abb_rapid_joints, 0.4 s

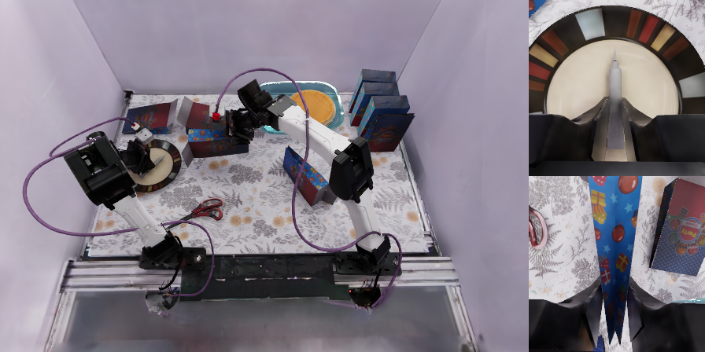R joints 45 125 119 -43 -29 -42, 349 134 177, 7 73 -68, 98 7 17, 25. L joints 38 106 60 -30 46 70, 336 438 31, 58 -47 -67, -63 -78 1, 17. Camera -220 27 942, 49 0 -87, 2 -100 1
T_ROB_R: MoveAbsJ [45.4,125.4,119.0,-42.5,-28.5,-42.1], vmax, fine, tool0;
T_ROB_R: g_MoveTo 24.9;
T_ROB_L: MoveAbsJ [37.6,106.4,60.2,-29.7,46.4,70.3], vmax, fine, tool0;
T_ROB_L: g_MoveTo 16.5;

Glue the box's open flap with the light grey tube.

T_ROB_R: MoveAbsJ [45.4,125.8,118.9,-42.8,-28.6,-42.1], vmax, fine, tool0;
T_ROB_R: g_MoveTo 0.0;
T_ROB_L: MoveAbsJ [38.3,106.2,59.6,-28.4,45.9,69.9], vmax, fine, tool0;
T_ROB_L: g_MoveTo 35.6;
